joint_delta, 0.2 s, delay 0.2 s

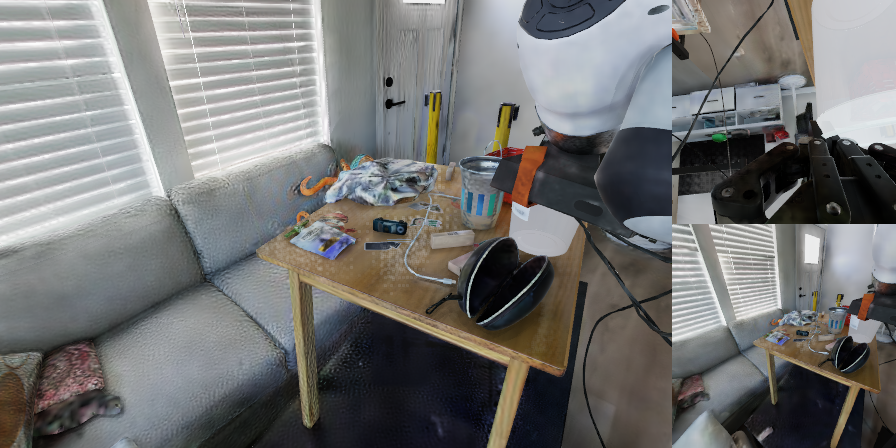R joints -27 -65 58 -150 -3 99 100, 290 38 157, 8 -79 -60, 99 2 10, 7. Camera 149 598 345, 71 -52 -47, -62 -79 -6

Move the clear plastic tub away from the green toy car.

R499501509479498528505494
